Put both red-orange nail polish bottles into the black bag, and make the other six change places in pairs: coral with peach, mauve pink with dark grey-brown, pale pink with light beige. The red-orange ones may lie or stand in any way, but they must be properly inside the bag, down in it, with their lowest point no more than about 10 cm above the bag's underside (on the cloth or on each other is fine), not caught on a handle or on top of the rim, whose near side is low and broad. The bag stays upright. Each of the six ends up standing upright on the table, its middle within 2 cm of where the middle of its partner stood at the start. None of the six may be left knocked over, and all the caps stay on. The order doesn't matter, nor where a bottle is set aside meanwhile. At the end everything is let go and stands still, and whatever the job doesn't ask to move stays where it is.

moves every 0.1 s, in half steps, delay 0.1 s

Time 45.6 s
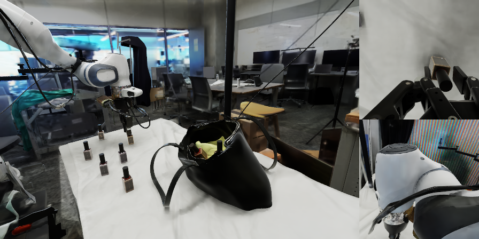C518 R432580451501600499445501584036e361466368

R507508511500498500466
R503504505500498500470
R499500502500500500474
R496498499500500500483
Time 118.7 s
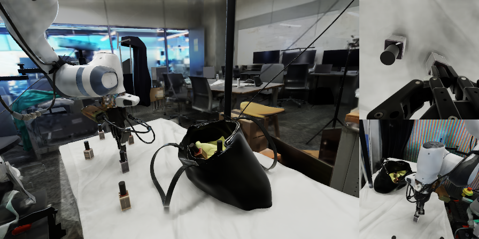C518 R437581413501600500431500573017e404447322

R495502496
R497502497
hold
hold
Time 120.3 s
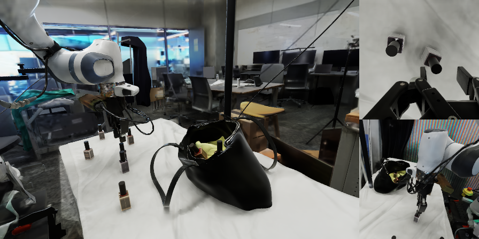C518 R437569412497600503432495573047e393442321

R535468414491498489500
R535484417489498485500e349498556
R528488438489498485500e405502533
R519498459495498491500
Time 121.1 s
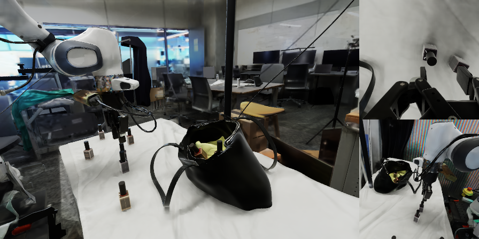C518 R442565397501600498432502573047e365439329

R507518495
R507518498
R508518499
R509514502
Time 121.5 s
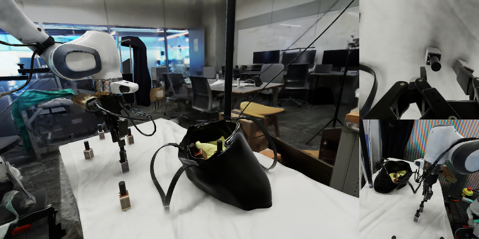C518 R442567395501600498432502573047e365439329

R509510505
R509506508
R508504509
R508504509
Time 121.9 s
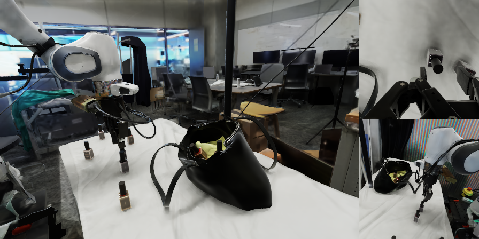C518 R442568394501600499432502574047e366439328

R506504508
R505502507
R502500507
R501498506
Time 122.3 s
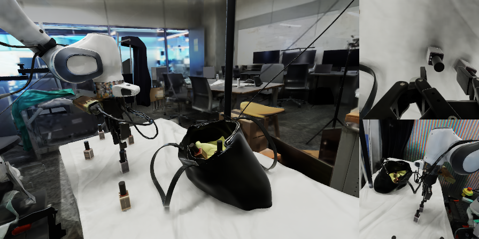C518 R443569395501600500431501573047e368439328

R501496506
R500496503
hold
hold
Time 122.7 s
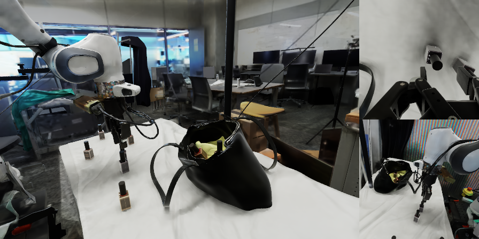C518 R443568396501600501431500572047e370439327

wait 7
R498520496
R498544496
R497562497
R491574508506502505500
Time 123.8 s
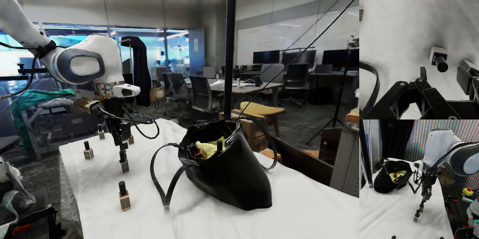C518 R444570393504600496431506572047e372439326

R484566523514502512500
R478560529517502517500
R500500500500500500500
R500500500500500500500
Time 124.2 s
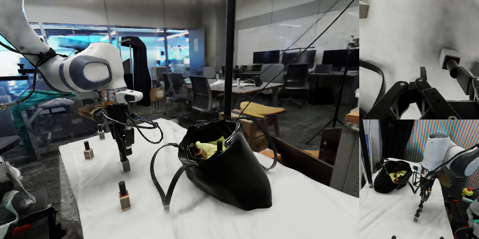C518 R447574393507600495431508572047e385439320

R498500496
R497502497
R494502498
R492502501e489500509
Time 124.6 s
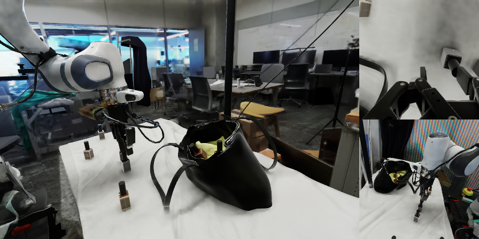C518 R448574392507600495431508572047e387440319

R492504501e489500509
R490498502
R488494505502500504500
R487492510503498505500e474496515
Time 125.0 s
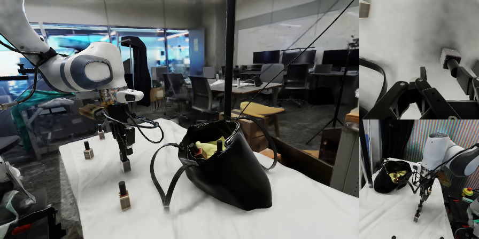C518 R448574393506600496432508573047e386439319

R485492511503498505500
R487494510503498505500
R488496511503498505500
R488498511505500507500
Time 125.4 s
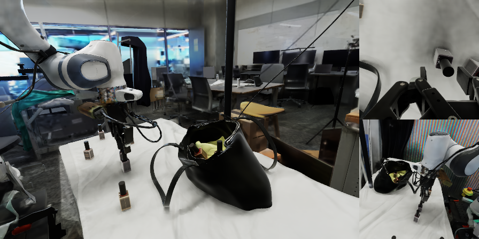C518 R446573394504600497431505572047e383439321

R490498512504500508500
R488498514505500509500
R487498515505500509500e520502488
R489498517506500508500
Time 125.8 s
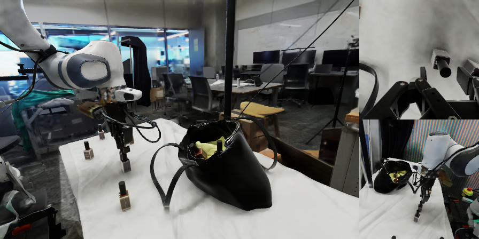C518 R445573395503600497431504573047e383439321

R490498515505500507500
R491498514505498507500
R491498514505498507500
R493498512505498507500
R493498512505498507500
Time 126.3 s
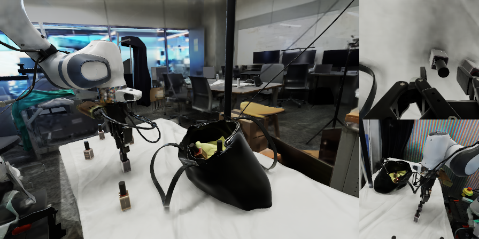C518 R444573395502600498431503573047e384439320

R494498510503500505500
R496500507
R497500503
hold
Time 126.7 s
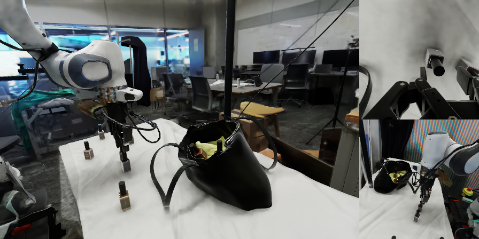C518 R444573397500600500431500572047e385439320

hold
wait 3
R503504497
R504510495
R504516495
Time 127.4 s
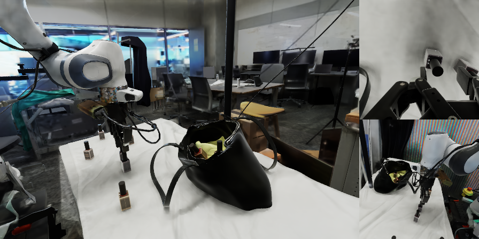C518 R443573397499600500431499572047e386440319

R503520497
R500524500
R499526504
R499530507
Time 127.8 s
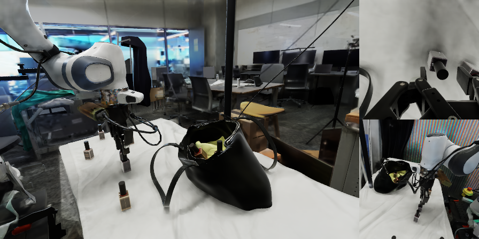C518 R444575395499600498430501572047e389440318

R499530510
R500532513
R500532513
R500524513506502499500
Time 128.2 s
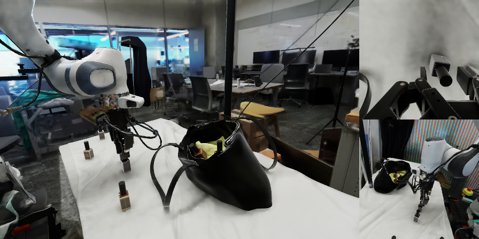C518 R444578395499600497430501572047e394442317

R500518513507502498500
R501510514505502497490
R503506513504502495490
R501506511504502495487
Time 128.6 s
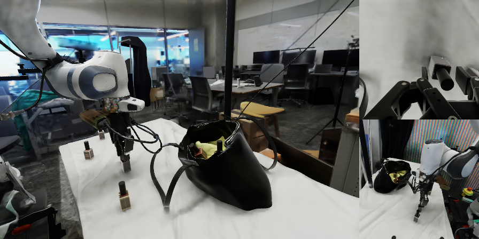C518 R444580395498600498431500572043e397443316

R501504511504502495494
R501504508503500497466
R499506504501500498470
R499504502501500498474
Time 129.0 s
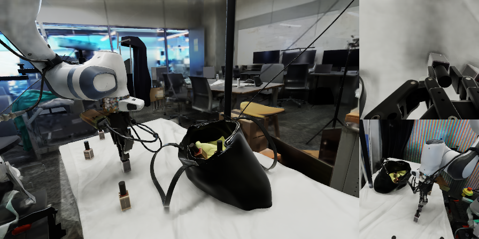C518 R444580396500600499431500572022e397443316

R498504499500500500484
R497488497502500501484
R497470497500500500484
R494462495
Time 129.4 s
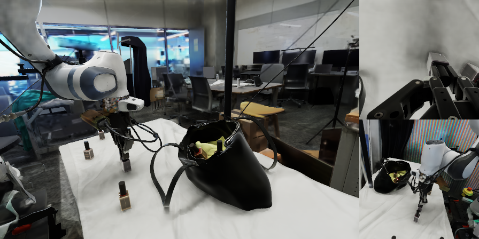C518 R444580397500600500431500573017e397443316

R492460491
R494464482
R492472475493496496490
R493480474491496498490
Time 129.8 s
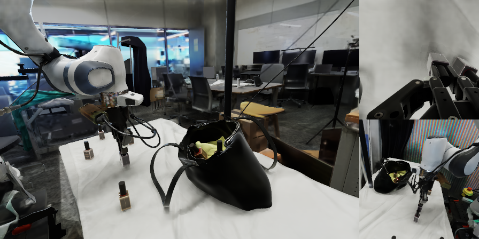C518 R443575399499600504432496573017e393441317

R495484472490496497490
R496490473491498498490e412490552
R499492476490498497490e419494550
R498492477490496497490
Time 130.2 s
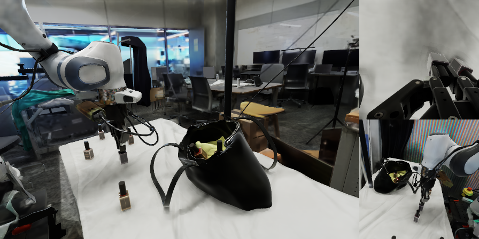C518 R442573398499600504432496573017e384439320

R496488483491496498490
R488488483493496499490
R482486485493496499490
R476486482493496499490
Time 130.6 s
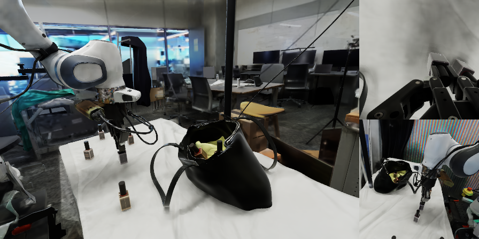C518 R442573397499600503432497573017e378439324

R471484481494496498490
R465482479494496498490
R462480476494496498490
R446490474494496498490
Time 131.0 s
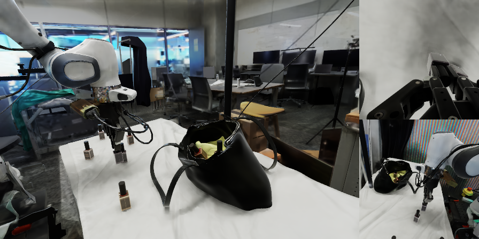C518 R437571396498600502432497573017e369439327

R435498472495496496490
R439502473495496496490
R454516474495496496490
R470522477
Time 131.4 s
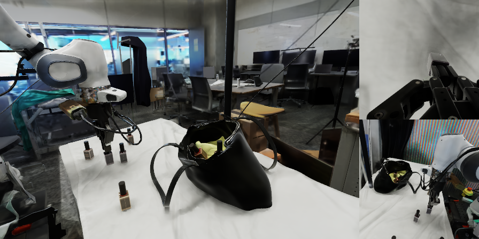C518 R429572395499600501432498573017e359440328

R481528482
R486526488
R491526495
R493526499
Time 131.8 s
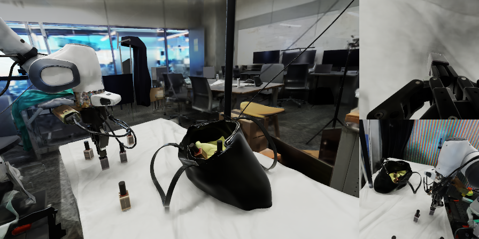C518 R426575392501600499431501572017e356440329

R497526500
R497526500
R500520500
R500520500e533498501
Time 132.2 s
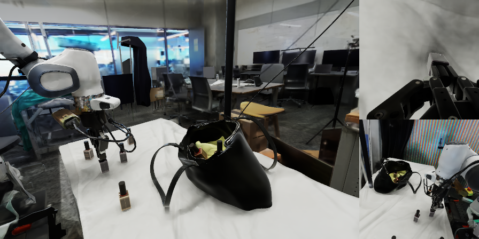C518 R426578392501600500431500572017e358440329

R500520500
R498518499
R498514499
R498510499
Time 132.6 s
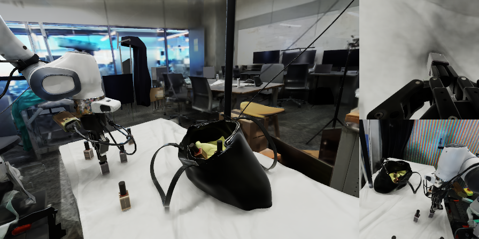C518 R426580392500600500431500572017e362439329

R501506498
R501504498
R501504498
hold
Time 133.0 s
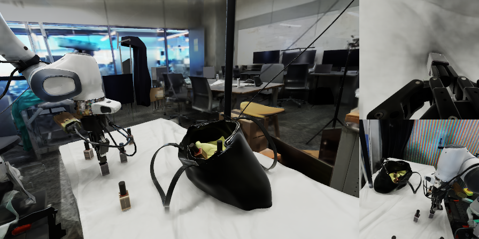C518 R426580392500600500431500572017e363439329

hold
R499502494
R499502494
R499502494
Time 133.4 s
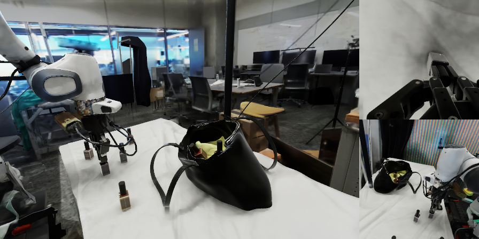C518 R426580393500600500431500572017e363439329

R499502494
R499502494
R499502494
R499502494499500502530
R498502496499500502530
R498502496499500502529
R499498502500500500519
